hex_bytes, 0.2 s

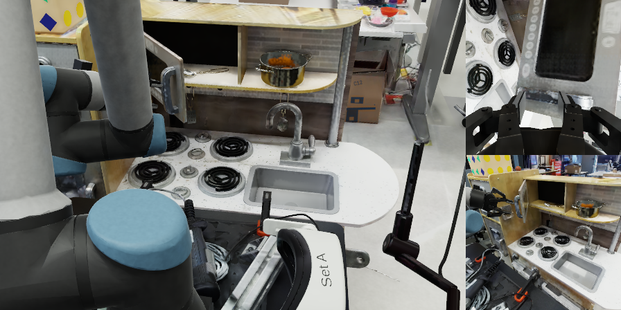R -178 458 905, 55 42 72, 26 -91 33, 39. Camera 786, 0 56 83, 100 0 0

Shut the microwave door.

7D28288567FA8337FE8B7
